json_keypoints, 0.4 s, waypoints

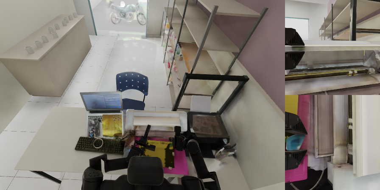R 462 -281 139, 51 -1 -86, -1 -100 0, 35. L 532 -53 224, 95 -31 -2, -2 0 -100, 12. Camera -83 18 1293, 69 0 -73, 3 -100 3
{"right": {"points": [400.4, -280.0, 241.4, 462.4, -253.3, 138.5, 461.8, -308.2, 138.6]}, "left": {"points": [418.3, -15.6, 227.3, 532.0, -52.7, 208.3, 532.8, -52.8, 240.5]}}

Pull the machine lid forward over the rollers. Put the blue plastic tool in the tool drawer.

{"right": {"points": [448.7, -244.8, 252.6, 511.9, -227.1, 150.8, 512.7, -259.4, 150.8]}, "left": {"points": [418.4, -15.7, 227.3, 532.2, -52.7, 212.5, 532.7, -52.8, 236.3]}}
